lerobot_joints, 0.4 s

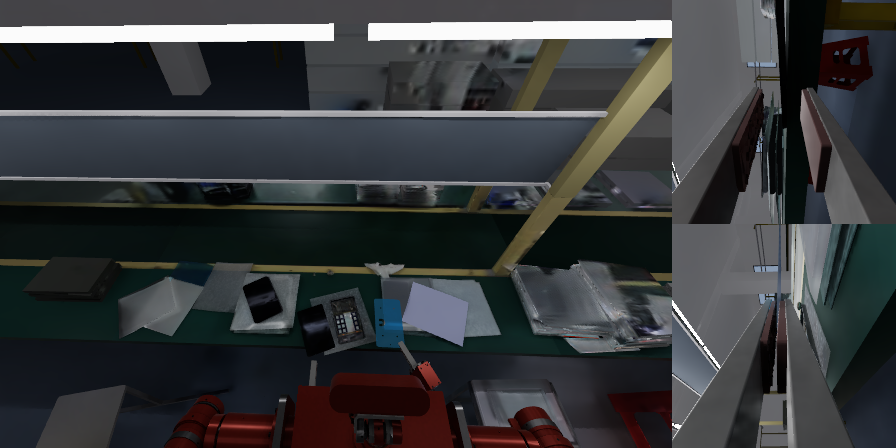R joints 63 -98 -93 -91 124 36 -48, 320 -161 55, 88 47 1, 0 3 -100, 1. L joints -51 -87 152 -84 133 73 -25, 250 170 5, 100 0 -1, -1 0 -100, 22. Camera -53 55 1137, 68 4 -74, 5 -100 -2
{"right_j1.pos": 62.8, "right_j2.pos": -98.5, "right_j3.pos": -92.8, "right_j4.pos": -91.2, "right_j5.pos": 124.1, "right_j6.pos": 35.7, "right_j7.pos": -47.8, "right_grip.pos": 1, "left_j1.pos": -51.3, "left_j2.pos": -87.3, "left_j3.pos": 151.8, "left_j4.pos": -84.5, "left_j5.pos": 132.7, "left_j6.pos": 73.2, "left_j7.pos": -24.6, "left_grip.pos": 23}

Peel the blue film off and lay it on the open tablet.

{"right_j1.pos": 67.7, "right_j2.pos": -96.7, "right_j3.pos": -99.9, "right_j4.pos": -89.2, "right_j5.pos": 127.8, "right_j6.pos": 31.2, "right_j7.pos": -49.6, "right_grip.pos": 0, "left_j1.pos": -51.3, "left_j2.pos": -87.3, "left_j3.pos": 151.9, "left_j4.pos": -84.5, "left_j5.pos": 132.7, "left_j6.pos": 73.2, "left_j7.pos": -24.6, "left_grip.pos": 22}
